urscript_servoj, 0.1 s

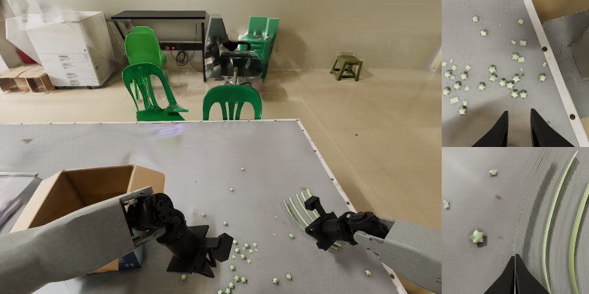R joints -32 -64 59 108 -66 -41 -6, 543 -235 32, 46 34 -82, 60 -80 0, 1. L joints 50 61 -68 -126 18 36 61, 370 77 166, -15 -52 -84, -96 29 -1, 21. Torso joints -555. Base. Camera 157 57 693, 78 0 -63, 0 -100 1
servoj([-0.5574, -1.1216, 1.0363, 1.8921, -1.1433, -0.7111, -0.1052]) # right
rq_move(252) # right
servoj([0.8739, 1.0677, -1.1947, -2.2058, 0.3206, 0.6311, 1.0624]) # left
rq_move(197) # left
set_torso([-0.555])
set_base([0.000, 0.000, 0.0000])

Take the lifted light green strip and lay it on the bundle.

servoj([-0.5513, -1.1052, 1.0363, 1.8637, -1.1398, -0.6938, -0.1085]) # right
rq_move(255) # right
servoj([0.8994, 1.0679, -1.2159, -2.2058, 0.3367, 0.6311, 1.0549]) # left
rq_move(192) # left
